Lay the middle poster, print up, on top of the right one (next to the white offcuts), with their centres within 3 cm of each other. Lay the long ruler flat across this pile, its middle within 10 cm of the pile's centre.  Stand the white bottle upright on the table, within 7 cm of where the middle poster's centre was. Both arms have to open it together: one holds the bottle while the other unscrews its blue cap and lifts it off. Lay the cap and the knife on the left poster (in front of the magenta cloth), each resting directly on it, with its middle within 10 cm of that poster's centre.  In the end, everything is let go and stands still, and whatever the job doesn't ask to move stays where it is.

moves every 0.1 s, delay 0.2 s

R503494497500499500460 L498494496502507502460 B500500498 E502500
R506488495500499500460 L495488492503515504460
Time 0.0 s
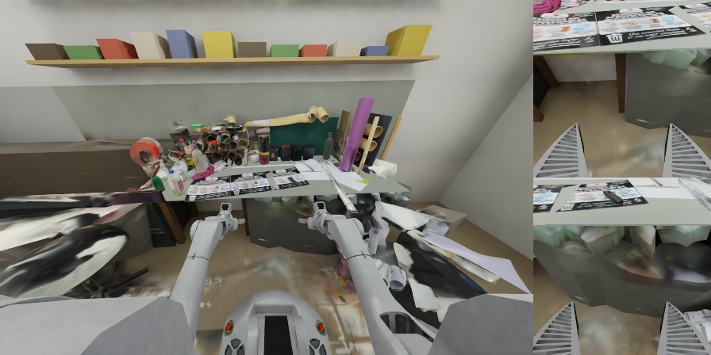C530 R558664410498569573600501502119e550599265 L447664410499567574600501500119e435599265 E500530

R508487493499499500460 L491486490504517506460
R507488492499499500476 L490486490504517506477
R508487492500499500486 L492487489504518506487
R508487492 L491486490504518506500
R508488491499498500500 L493487489503518506500
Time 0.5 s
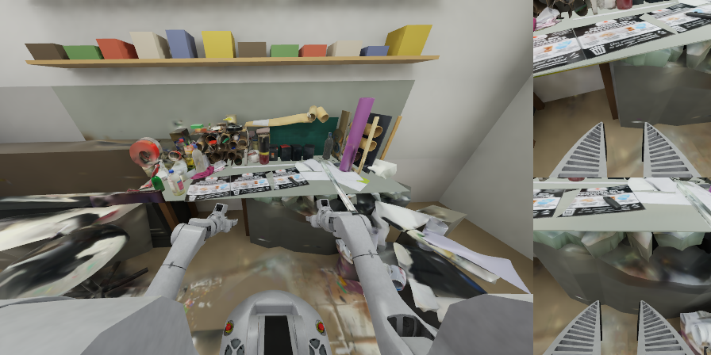C530 R561657407496569573600501504051e553600264 L444658405516563576595510472052e418595259 E500530

R507488492 L492486490504517506500
R509487492 L491485490504517505500
R507487492499499500500 L492486489504518505500
R507487492 L491487490504518506500
R508486493500498500500 L491487490504518506500
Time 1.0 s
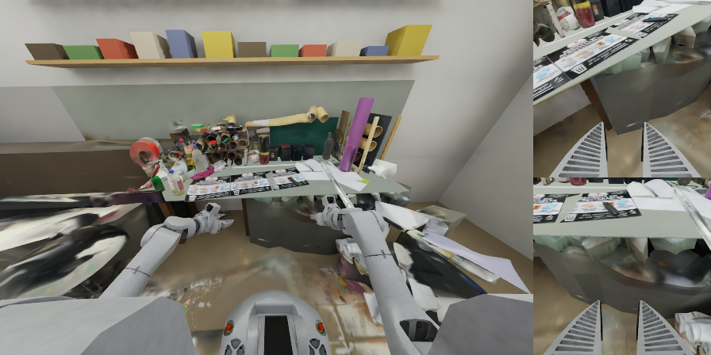C530 R564651404495569572600501506051e556601262 L442651401533560573583519447052e402586256 E500530

R507486493 L491486490504517505500
R509488492 L491486490504517505500
R507487492499499500500 L492486490503518506500
R507487492 L492484491504518506500
R508486493499498500500 L492483492505517505500
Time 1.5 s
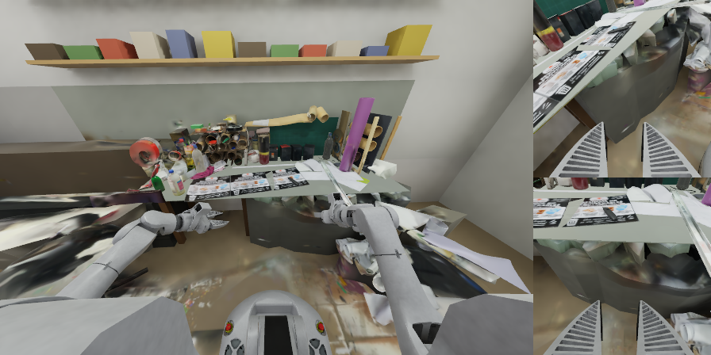C530 R568644401494569572600501508051e561601262 L439645395549560563560530425052e391575257 E500530

R507485494 L493484492504517505500
R509484494 L493484492504518505500
R507484494500498500500 L492482493505518505500
R508487492 L492481494505517505500
R513487492 L493481494505517505500
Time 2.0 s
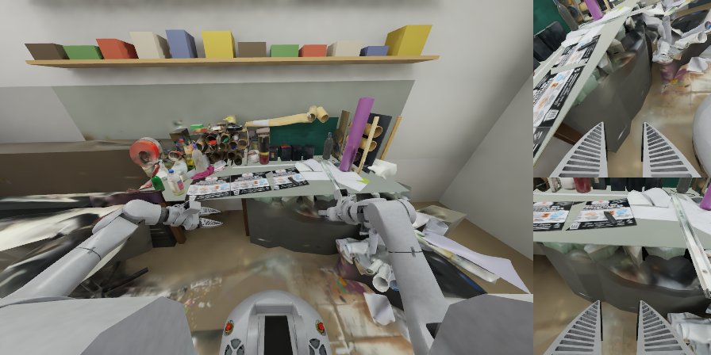C530 R571637397491569571599502511051e567600263 L436639389562562549530539413052e386566263 E500530

R513492494e537491502 L495486498503510503500e496483517
R512496497e520494501 L497491503502503500500e496488507
R508497501 L496495503
R503498502 L499497503
R502498502 L501498502
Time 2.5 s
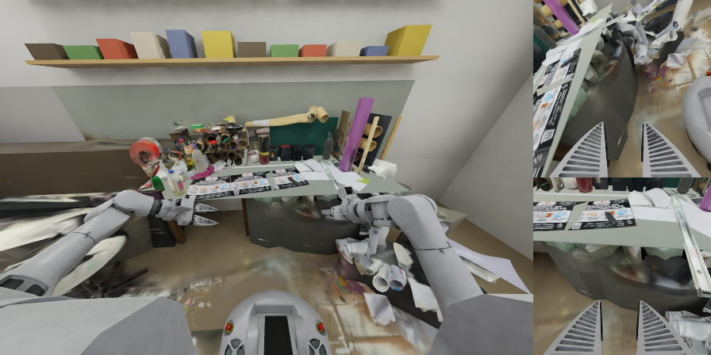C530 R573633395491571570599501512051e581598262 L433634386567563540512544411052e384560271 E500530

R502498502 L501498501
R501498501 L501498501
R501498501
hold
hold
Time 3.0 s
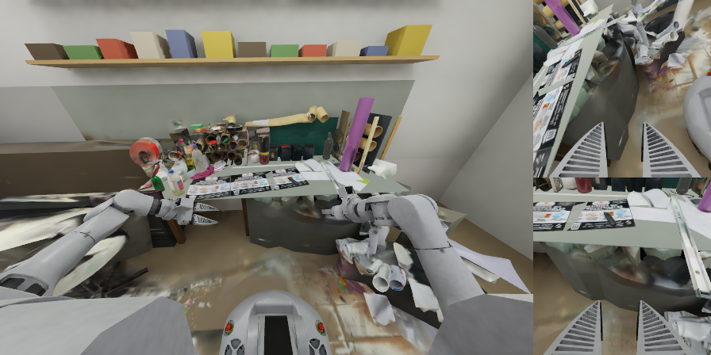C530 R574633395491571570599501511051e581598263 L433633387567562540512544411052e384560271 E500530

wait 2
B505501500
B510502500
B514503500
B518504500
B520505500
B521505500
B522505500
B522506500
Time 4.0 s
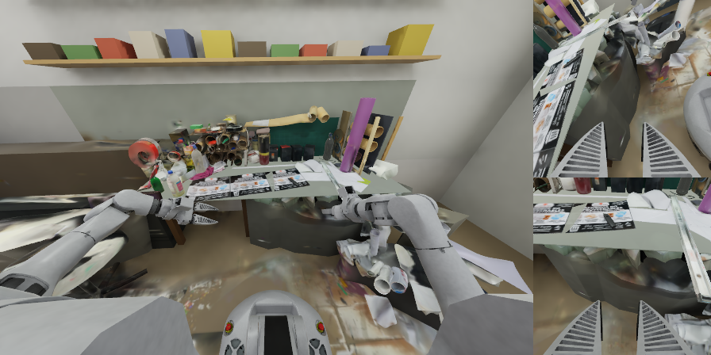C531 R576637394491570570599501512051e584602262 L436637386567562540512545411052e387564270 E500530

B522506500
B522506500
B522506501
B522506501
B521506500
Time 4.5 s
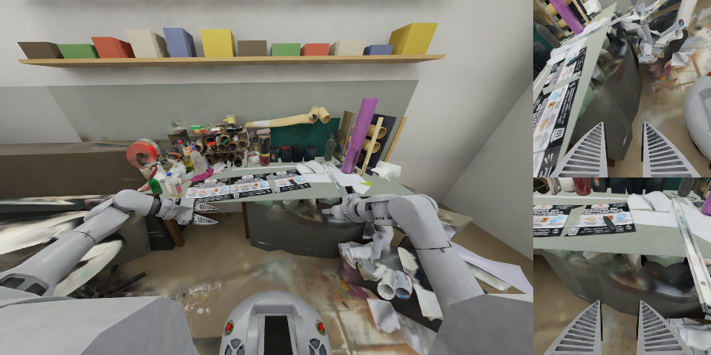C531 R573631397490570570599501513051e583596264 L433632386566562541513545411052e385559270 E500530

B521506500
B521506500
B522506500
B522506500
B522506500
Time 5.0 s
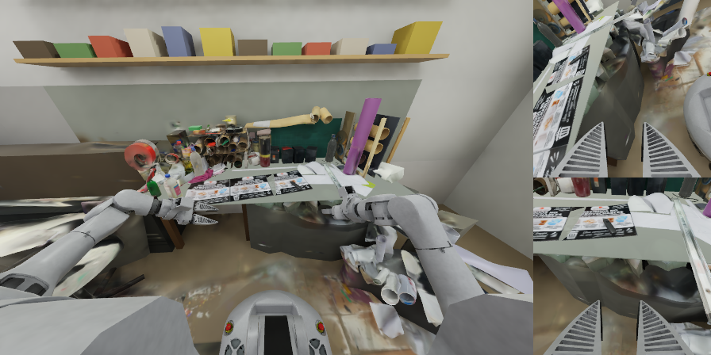C531 R575636395492570571599501511051e582600262 L435636388567562540511545411052e385563272 E500530

B522506500
B522506500
B521506501
B521506501
B521506500
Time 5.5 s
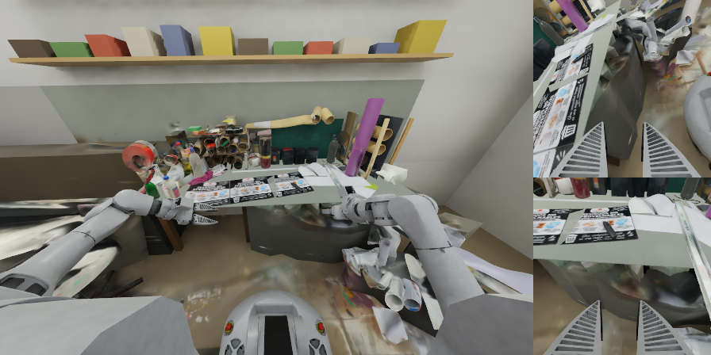C531 R575637394491570570599501512051e583602262 L435637386567562540512545411052e386564270 E500530

B521506500
B522506500
B522506500
B522506501
B522506501
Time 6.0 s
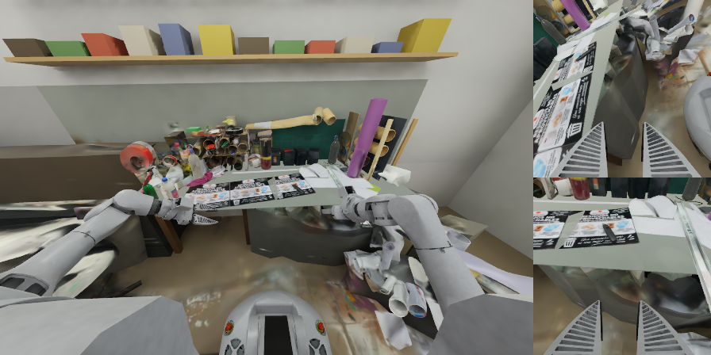C531 R576636394492570571599501511051e583600261 L436636386567562540511545411052e386563271 E500530

B522506500
B522506500
B521507500
B521507500
B521507501
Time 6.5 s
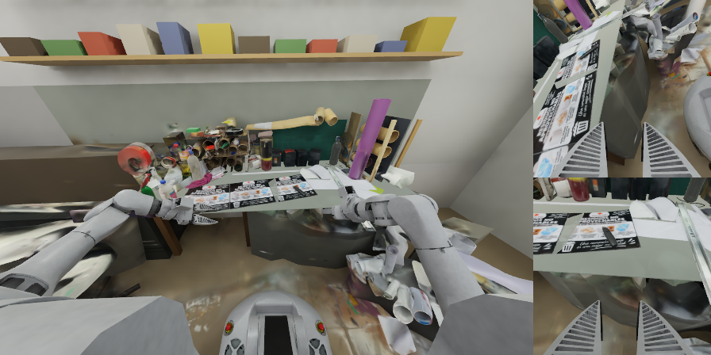C531 R574638393491570571599501511051e581603260 L434638385567562540511545411052e384565270 E500530

B521506501
B522506500
B522506501
B522506501
B522506501
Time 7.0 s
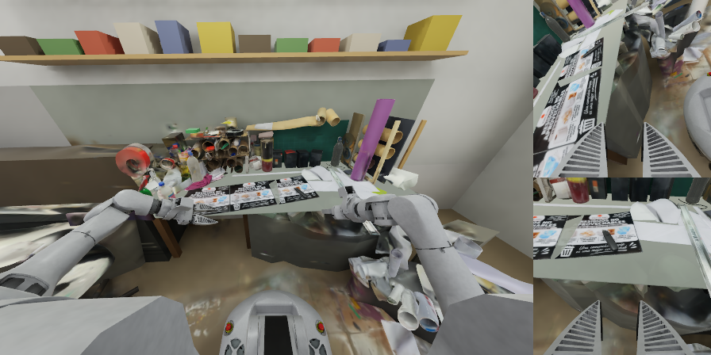C531 R579636393491570570599501512051e588601261 L439637384567562541512545411052e391564268 E500530

B522506501
B522506500
B522506500
B522506501
B521506501
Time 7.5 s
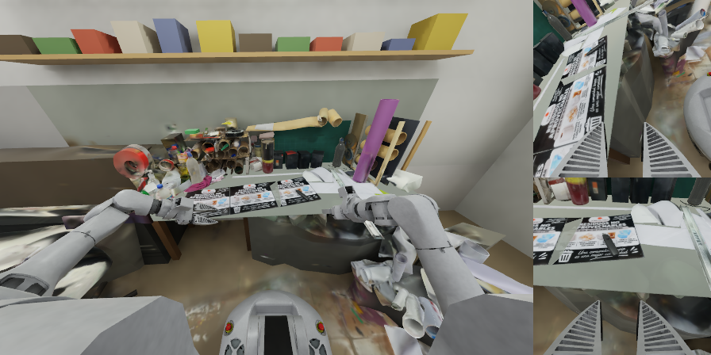C531 R576639393492570571599501510051e582604260 L435640386568562539511545411052e385566271 E500530

B521506501
B521506500
B521506500
B522506501
B522506501
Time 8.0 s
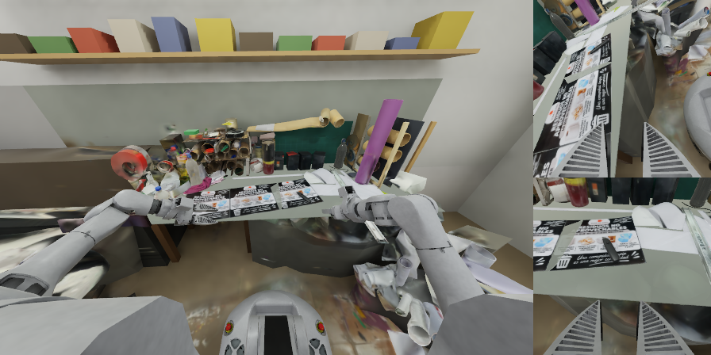C531 R576638397491570570599501512051e584603265 L436639389567562540512545411052e387566273 E500530

B522506501
B522506501
B522506500
B521506500
B521506501
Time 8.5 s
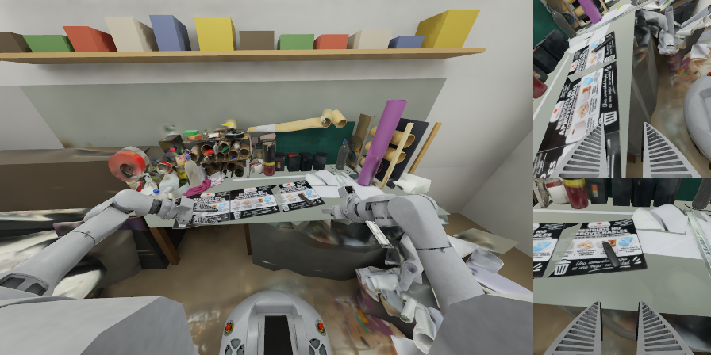C530 R576636398490570570599501512051e585601265 L436636388567562541513545411052e388563272 E500530

B521506501
B522506501
B522506501
B522506501
B522506500
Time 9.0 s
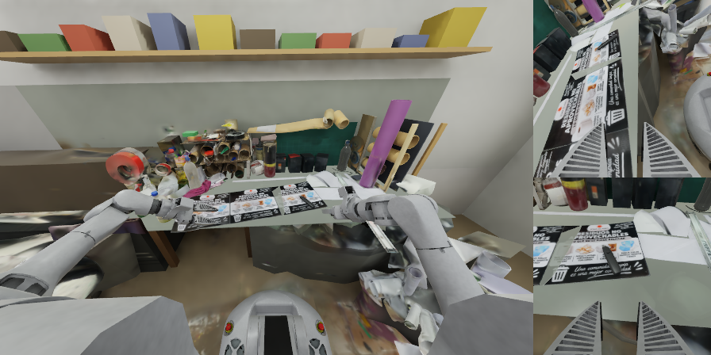C531 R575637393491570571599501511051e582602260 L435638385567562540512545411052e385565269 E500530

B522506500
B521506501
B521506501
B521506501
B522506501
